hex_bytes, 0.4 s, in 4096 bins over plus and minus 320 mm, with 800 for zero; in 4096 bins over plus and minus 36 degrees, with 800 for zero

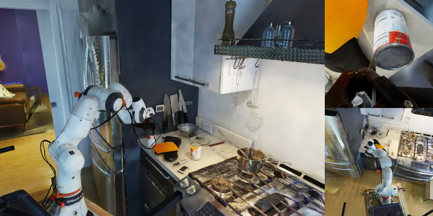R -102 697 1624, 23 87 44, -88 -1 47, 71. Camera 842, 0 30 95, 100 0 0

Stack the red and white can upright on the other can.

8018008CB7F880180000A
